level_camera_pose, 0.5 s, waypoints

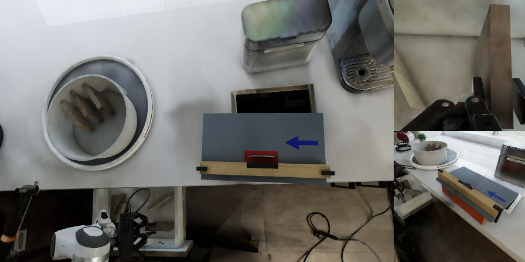R -326 960 -189, 57 82 1, 3 -2 -100, 28. Camera 881, -16 97 18, 99 16 0
R419740203557582501503498400028

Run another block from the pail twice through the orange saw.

R418709205553585497494500400028
